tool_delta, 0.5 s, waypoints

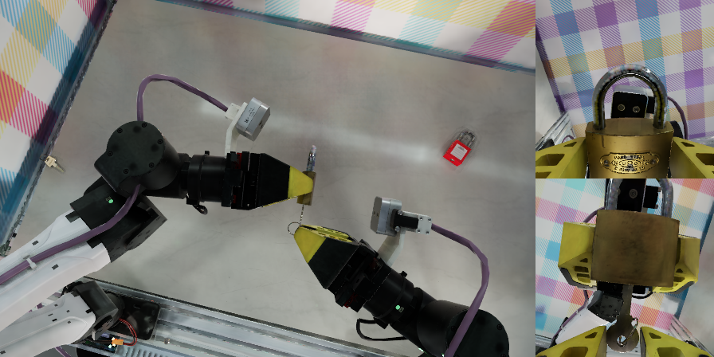R 46 414 44, -81 -7 58, 12 95 28, 19. L 43 405 102, 100 -1 -9, -3 -98 -19, 47. Camera 748, 1 96 27, 100 -1 0

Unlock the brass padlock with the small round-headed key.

R502500499508500501481 L500500500500500500455
